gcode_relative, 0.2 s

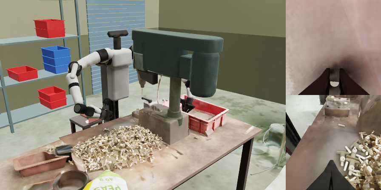R 285 -291 110, -19 86 -46, 98 22 0, 0. L 490 239 34, -15 -33 -93, -94 35 2, 12. Camera 1577 -1185 832, -69 63 -34, 67 74 0

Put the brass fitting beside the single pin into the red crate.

T2 G91 G1 X0.8 Y-0.6 Z-5.6 A0.0 B0.0 C0.0 S0.0
